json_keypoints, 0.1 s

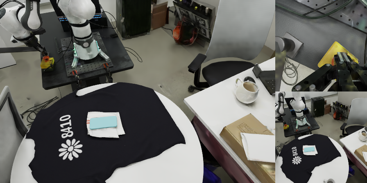R -11 -259 104, -16 33 -93, 90 43 -1, 2. Camera 1165 -41 883, -63 22 -74, 34 94 -1
{"arm": {"points": [8.3, -298.0, 215.5, -21.4, -263.8, 103.9, -1.2, -254.1, 103.7]}}

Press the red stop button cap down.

{"arm": {"points": [10.9, -298.9, 258.4, -36.9, -274.1, 146.5, 20.6, -246.9, 146.1]}}
